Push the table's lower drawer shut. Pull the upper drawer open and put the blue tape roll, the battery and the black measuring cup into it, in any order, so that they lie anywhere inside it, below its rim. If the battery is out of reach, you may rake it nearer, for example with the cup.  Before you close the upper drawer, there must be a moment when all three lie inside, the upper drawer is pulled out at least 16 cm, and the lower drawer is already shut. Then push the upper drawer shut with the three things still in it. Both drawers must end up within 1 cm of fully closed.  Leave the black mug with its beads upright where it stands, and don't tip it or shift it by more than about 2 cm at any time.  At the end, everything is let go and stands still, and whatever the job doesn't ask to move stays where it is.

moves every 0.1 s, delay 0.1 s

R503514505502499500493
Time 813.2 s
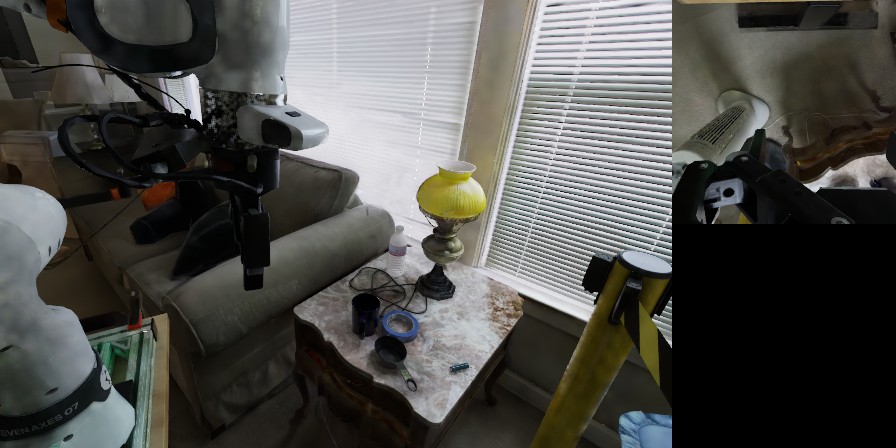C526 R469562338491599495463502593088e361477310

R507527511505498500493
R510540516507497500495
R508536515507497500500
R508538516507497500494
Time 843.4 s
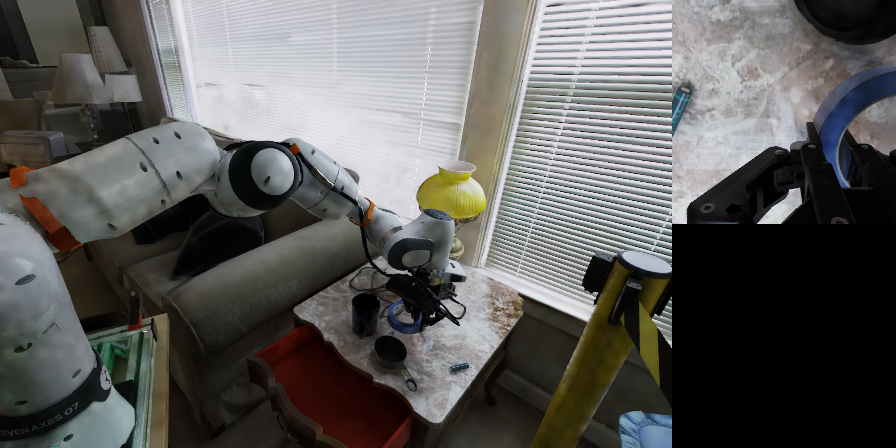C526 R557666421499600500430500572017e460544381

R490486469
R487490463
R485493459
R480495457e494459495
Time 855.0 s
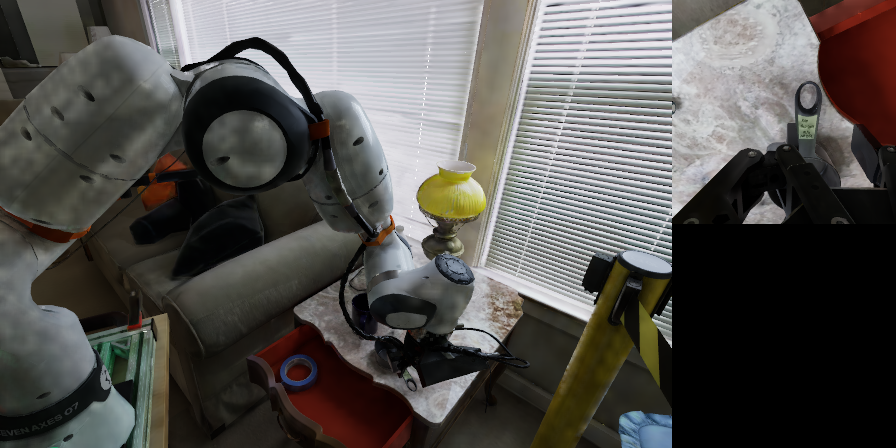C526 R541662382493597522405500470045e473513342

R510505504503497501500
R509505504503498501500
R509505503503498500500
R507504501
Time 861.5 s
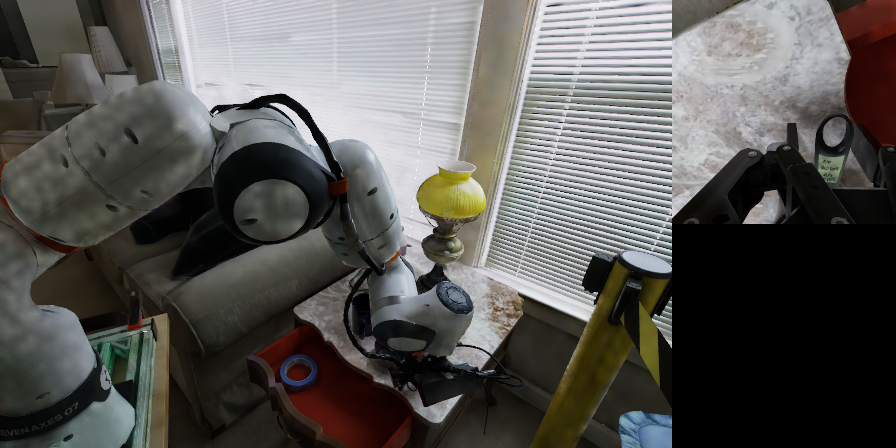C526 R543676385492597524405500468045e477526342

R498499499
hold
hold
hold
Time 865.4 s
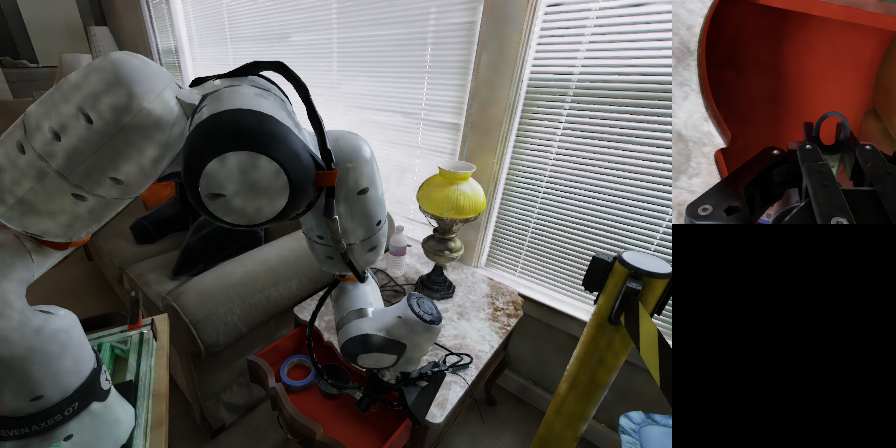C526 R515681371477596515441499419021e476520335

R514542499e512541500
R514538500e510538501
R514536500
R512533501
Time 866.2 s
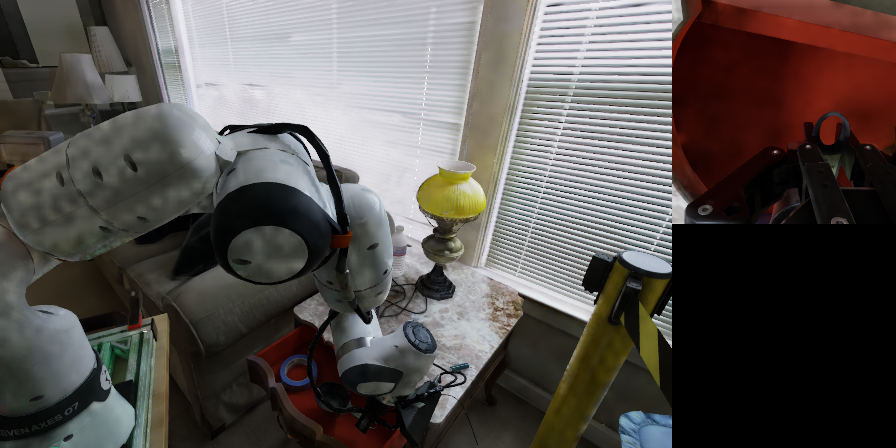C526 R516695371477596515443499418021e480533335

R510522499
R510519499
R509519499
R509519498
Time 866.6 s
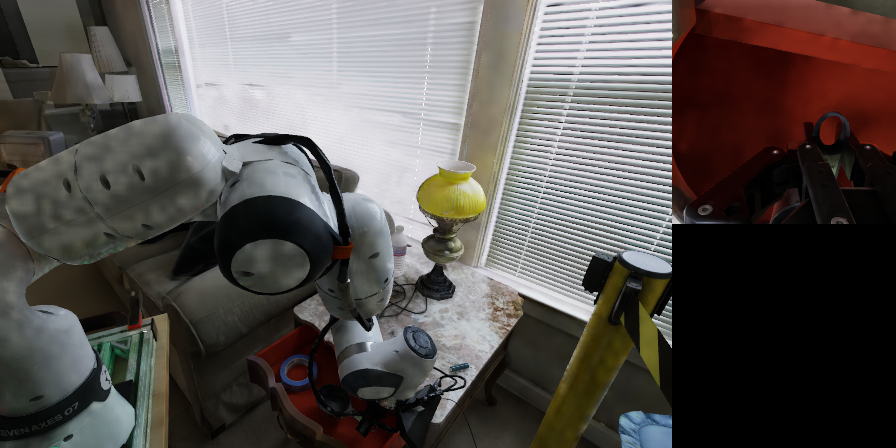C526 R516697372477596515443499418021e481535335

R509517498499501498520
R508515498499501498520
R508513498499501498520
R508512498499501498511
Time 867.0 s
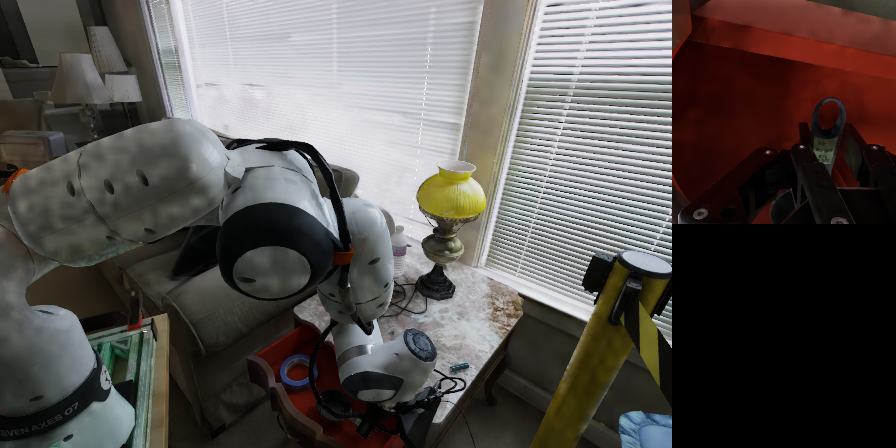C526 R517699372477596516442500418038e481537335

R508512498
R507512498
R506511498
R504509498
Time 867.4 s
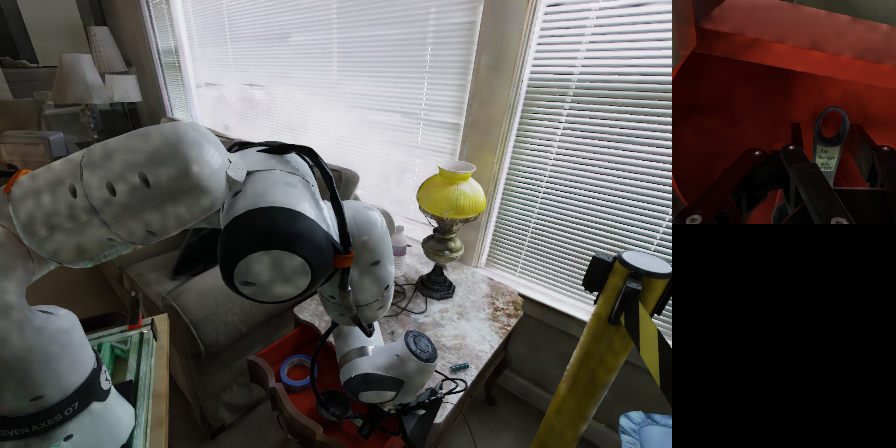C526 R518700371478596516442500419040e481538335

R503505499
R502502500
hold
R500498501
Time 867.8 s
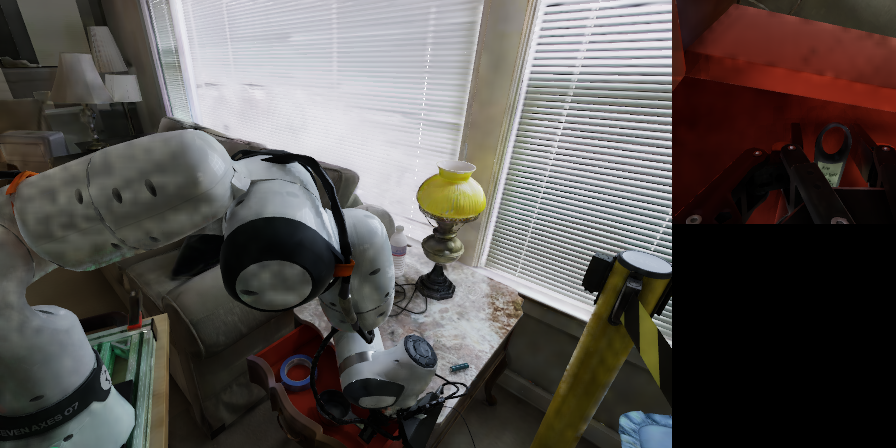C526 R519702371479597515442500419040e481540335

R499498500
R499498499
R499498499
R499498499
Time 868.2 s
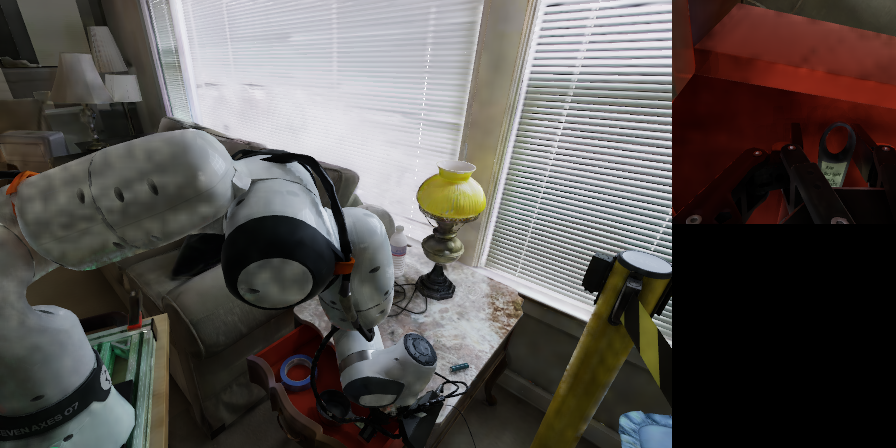C526 R519702371479597515442500419040e481540335

R499497499
R499497499
R499497500
R499497500
R499497500
R499498500
R498498500
R497498500
R497499500
R497499500
R498499500
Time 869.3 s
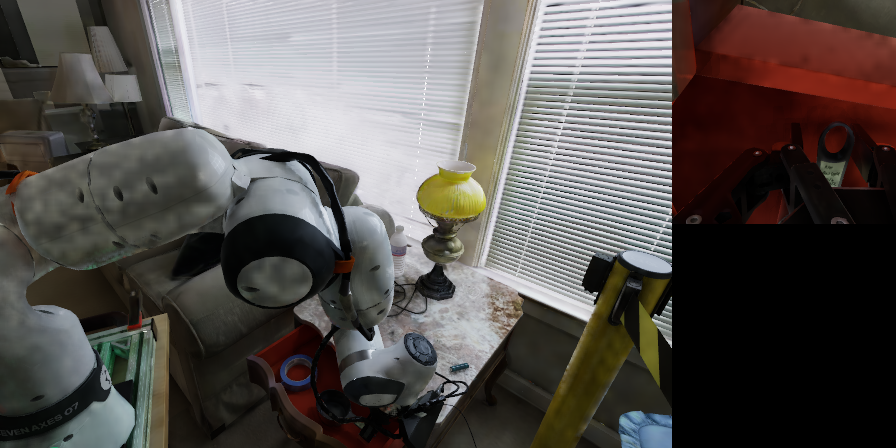C526 R519702371479597515442500419040e481540335

hold
hold
hold
hold
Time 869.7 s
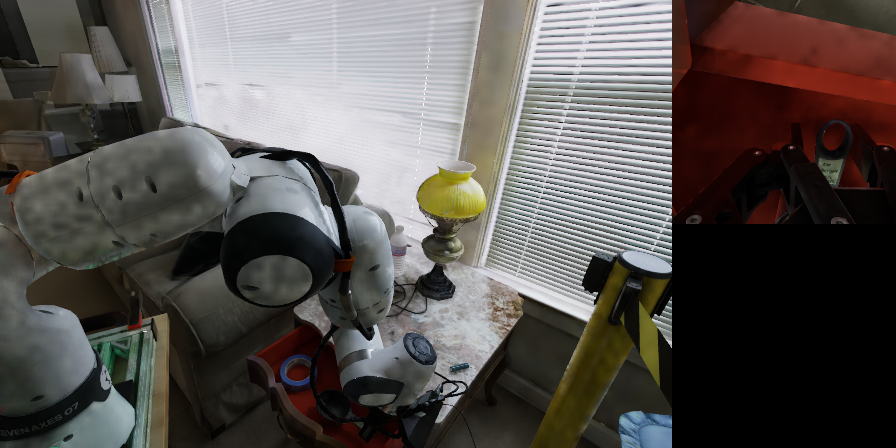C526 R518702371479597515442500419040e481538335

hold
R500477500500501500500
R500453500500502500500
R500431500500508500500
R499417500500514501500
R500421502501520501500
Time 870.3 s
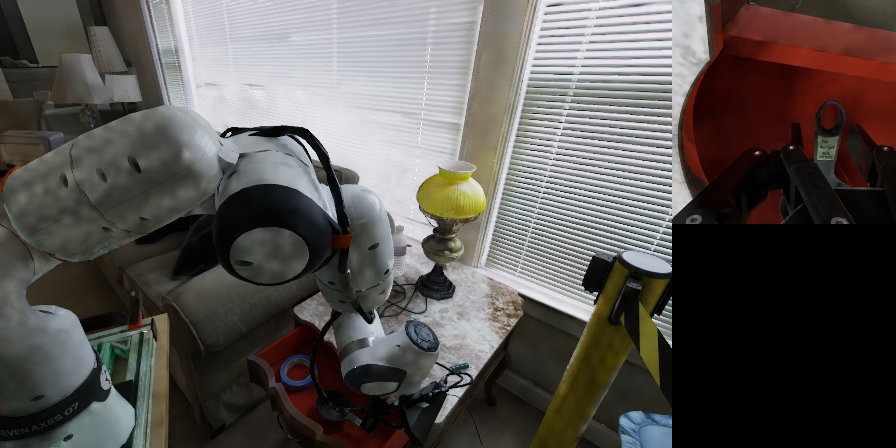C526 R521688372481597515437500422040e479528335

R500429503501524502500
R504448506501526503500
R508463508500527503500
R513476511501527503500
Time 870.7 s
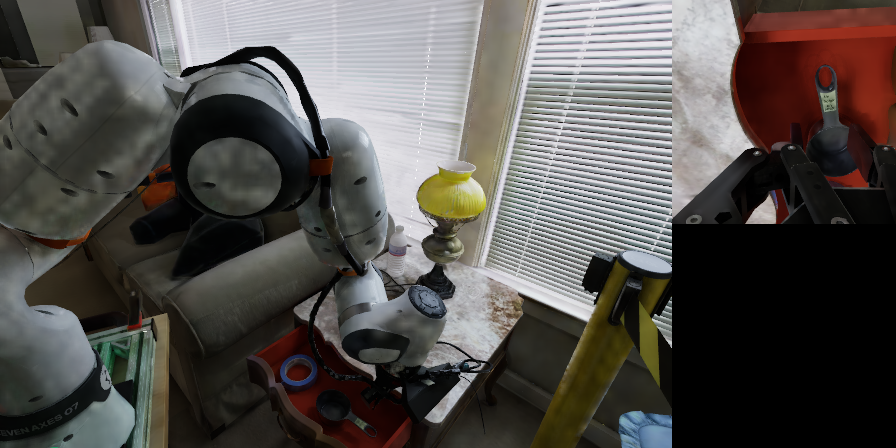C526 R524670372486597519419500441040e474513334

R517484514501527502500
R521490516501527502500
R525493517500527501500
R531496518500527500500
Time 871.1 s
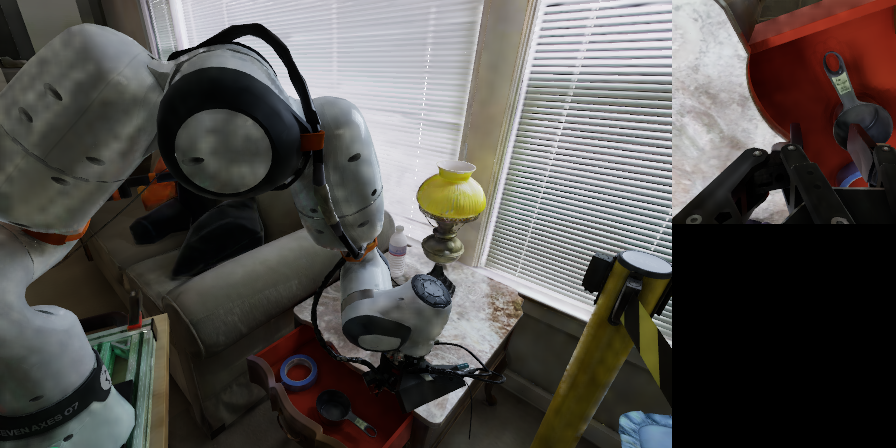C526 R527666375489597522406498465040e472510335

R535498517500528499500e503510514
R536499516500528499500
R537501516500528499500
R537503515500528499500
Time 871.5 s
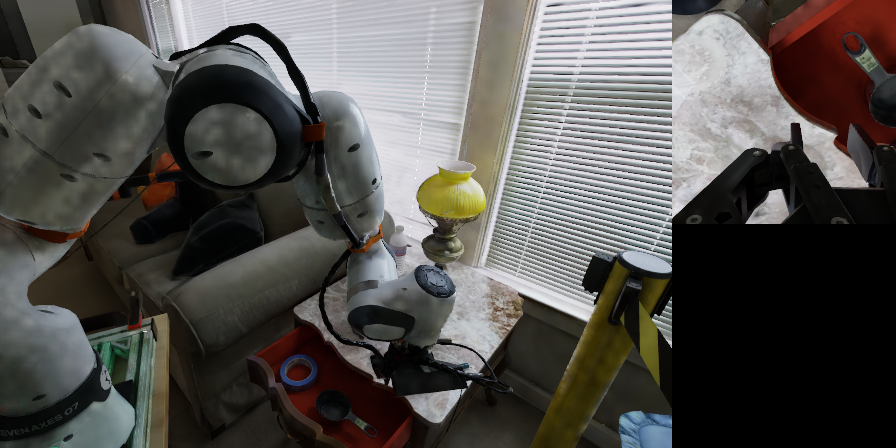C526 R534663379495597523400497493040e472510338

R538505516500528499500
R538507517499528499500
R539508518499528499500
R540508518499528498500
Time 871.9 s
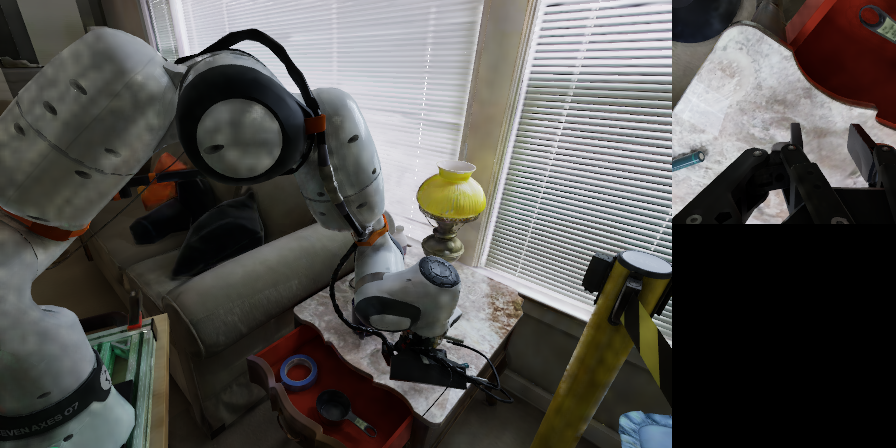C526 R542661382502598522402497521040e471511344

R540509519500527498500
R540509518500527498500
R541510518500527498500
R542511518500528499500
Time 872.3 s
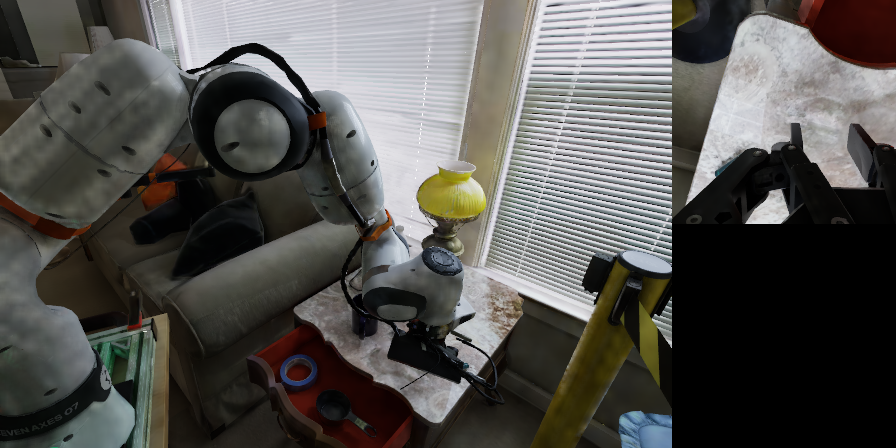C526 R551660386508598520412498548040e470515351

R542512519500527499500
R542513520500527499500
R541514521500527500500
R541515522500526501500
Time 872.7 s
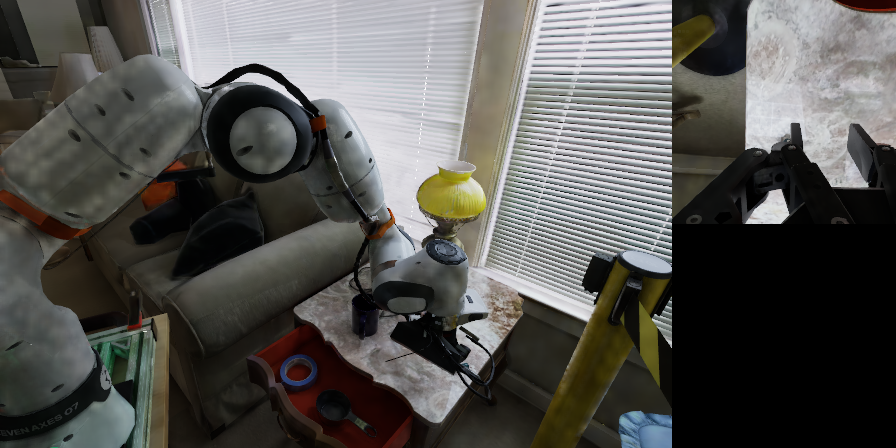C526 R561660390515598515430500571040e470520359

R541516523500526501500
R540516523500524501500
R537517522500521500500
R532517520500517500500
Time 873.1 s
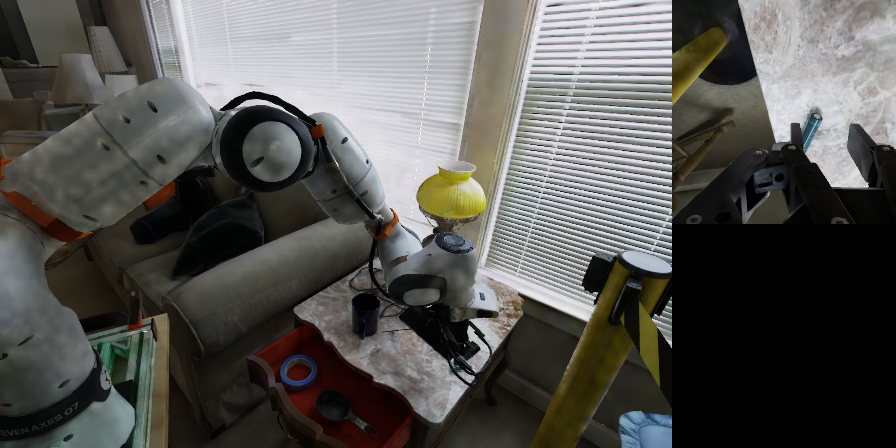C526 R571661394518598510451500587040e469528365

R523517516500511501500
R519516515501509501500
R516515514501508501500
R514513514501507501500
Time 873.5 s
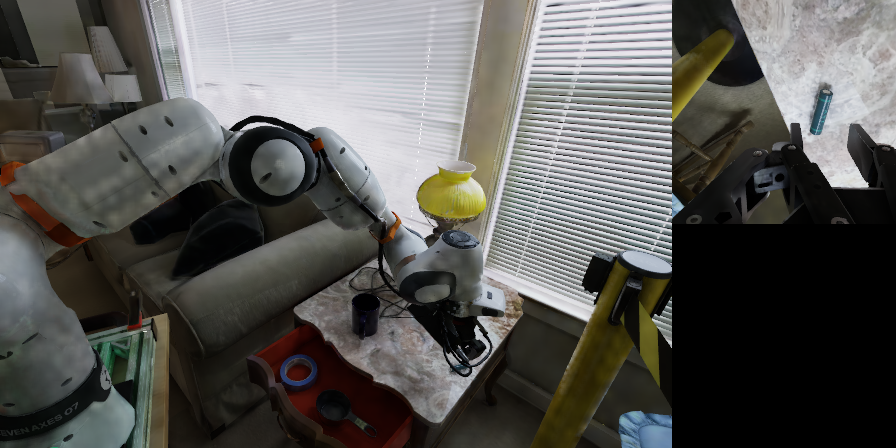C526 R577662396520598507463501593040e469535368

R513513514500506501500
R511513515500505501500
R511513515500505501500
R510513514500505502500
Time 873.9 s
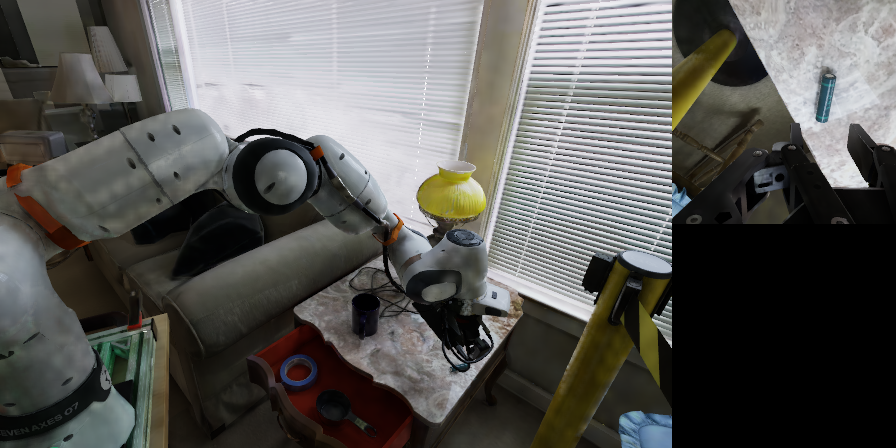C526 R580663397521598506471501596040e469540368

R507513513500503502500
R504512511
R501512510
R499512510
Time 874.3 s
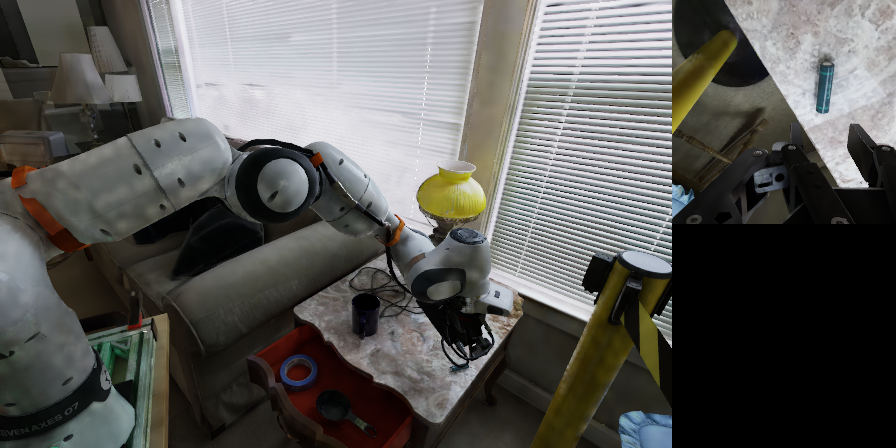C526 R582663398521598505475501597040e470543368

R498511509
R498511509
R500509509
R502505508
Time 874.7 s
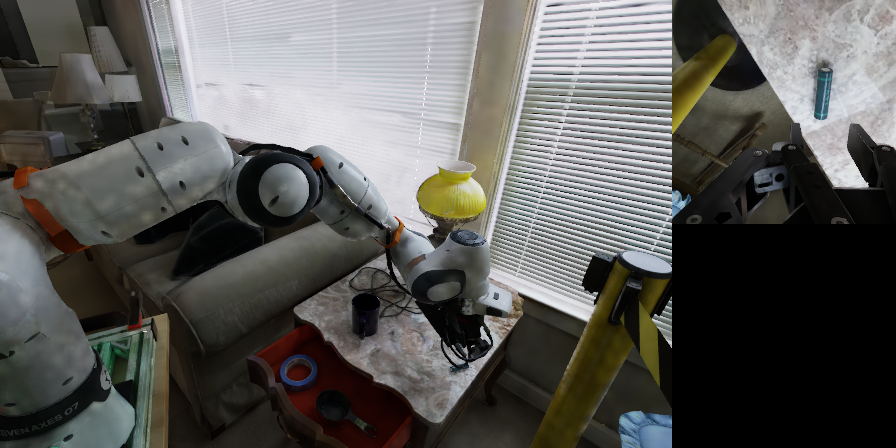C526 R581665399519598504474501597040e470545369

R503501506
R502498503
R502497500
R500497499
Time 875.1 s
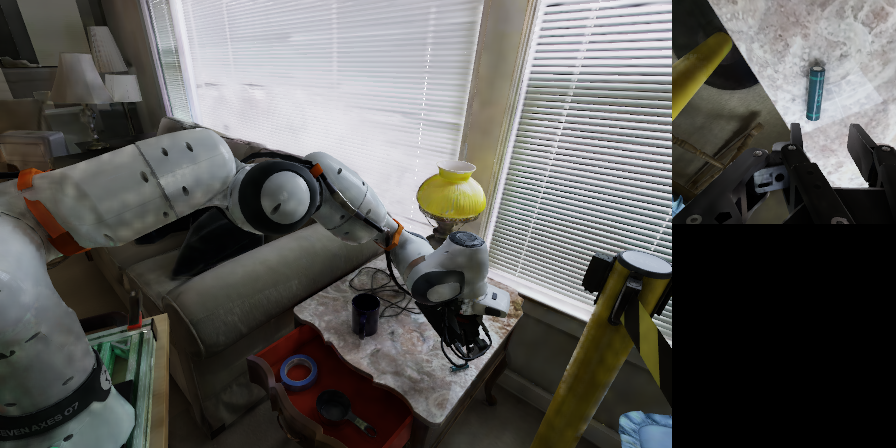C526 R582666401520598505473500596040e470548369

R499499498
R498500498
R498500499
R498500499
R498500499
R498500499
R498500499
R498500499
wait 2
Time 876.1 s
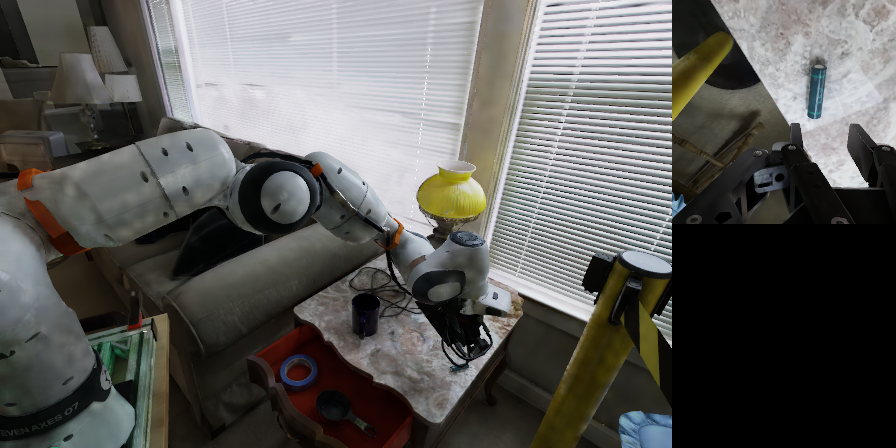C526 R582666400520598505474501596040e470548369

hold
R500498500
R500498500
R500505501
R500512501
R500520502
R501524502
R503522502
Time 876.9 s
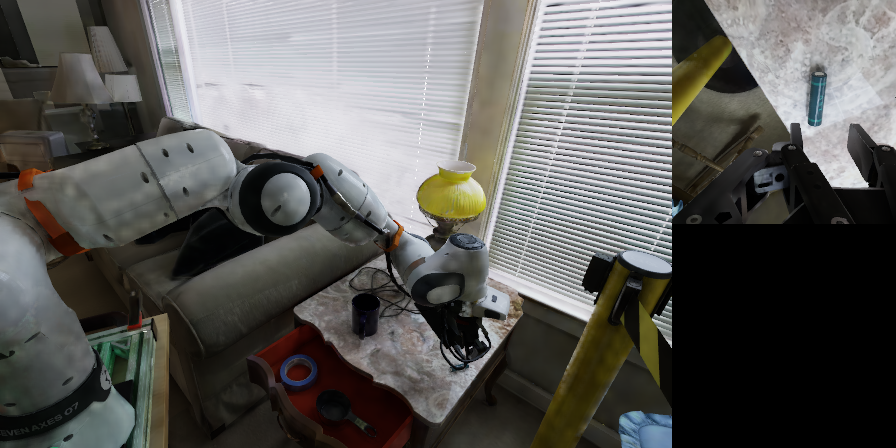C526 R580669400518598505474500597040e470549368

R506521503
R508518504501499498500
R509515505501499497500
R509514505501499497500
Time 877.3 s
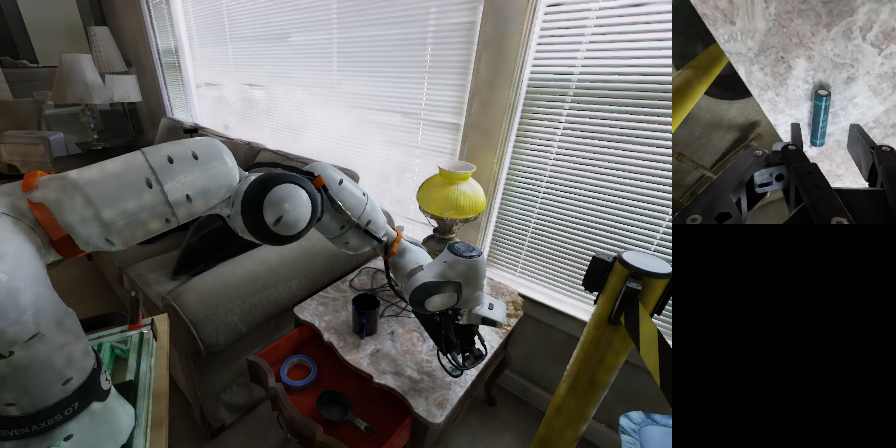C526 R580673400517598505474500596040e470552368

R509514504500499497500
R510514504500499497500
R510514504500499497500
R509514504
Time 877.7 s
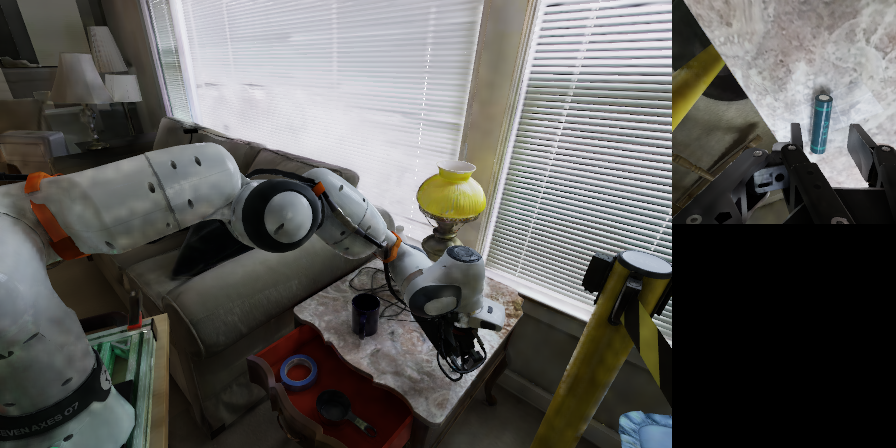C526 R580676400517598505473500596040e470554367

R509512504
R508509504
R508507504
R507506503
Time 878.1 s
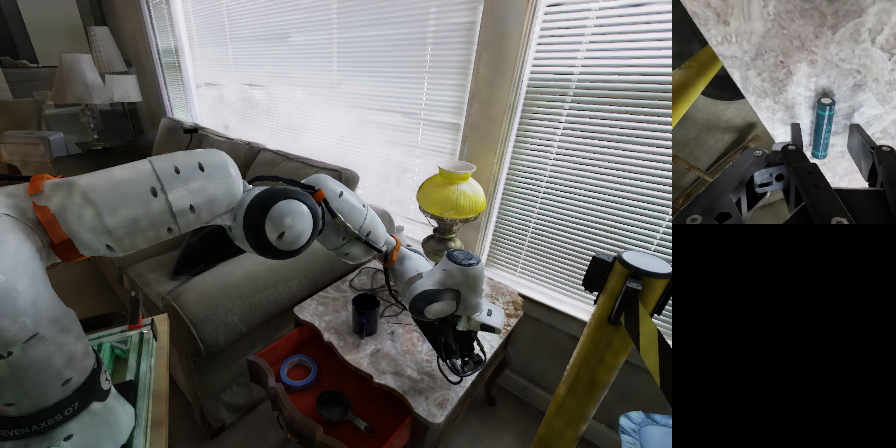C526 R580677400518598505473500596040e470557367

R507505503
R507505503
R507505503
R506503503
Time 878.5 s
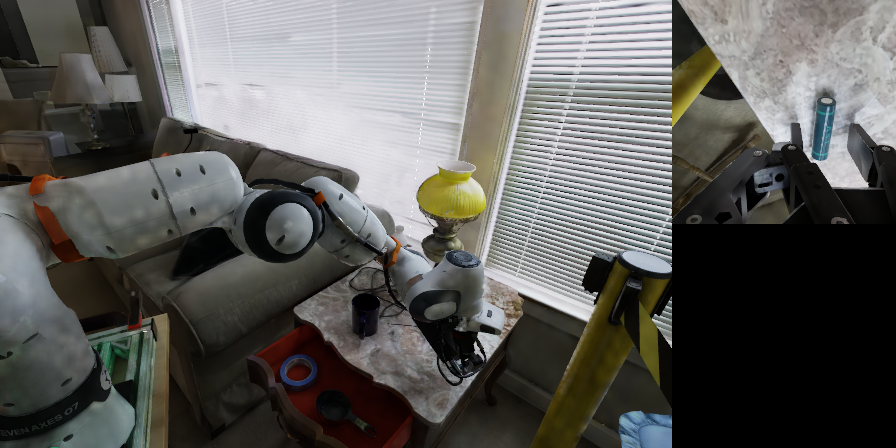C526 R581678400518598505473500596040e470558366

R505500502
R504498501
R502497500
R501498499
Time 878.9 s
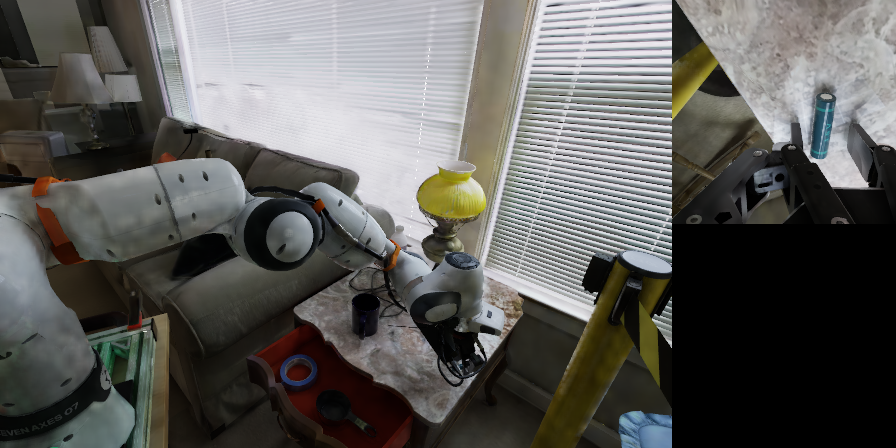C526 R582679401520598505473500596040e470560366

hold
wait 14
R499500501
R499502501
R499502501500500500461
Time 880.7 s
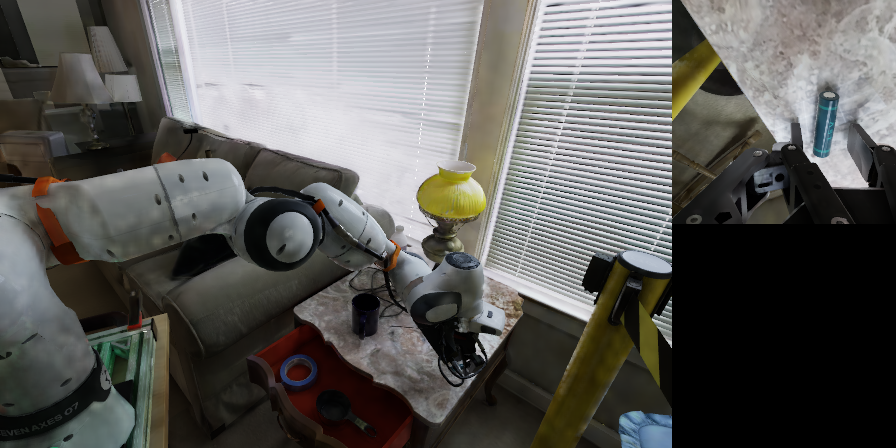C526 R582679401520598505473501596040e470560366

R500502501500500500461
R500502500500500500463
R500502500500500500473
R500503499500500500483
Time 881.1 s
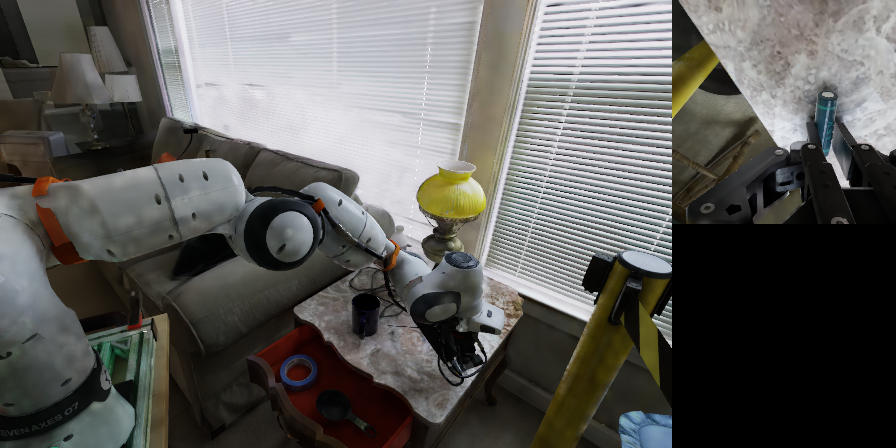C526 R582679401520598505472501596013e470560366

R500503499500500500488
R500503499500500500488
R500503499500500500488
R500503499
R500503499
R500502499
R500502499
R500502499
R500502499
R500502499
R500502499
R500502499
R500502499
R500502499
R500502499
R494481500500499500490
R488460500500497500490
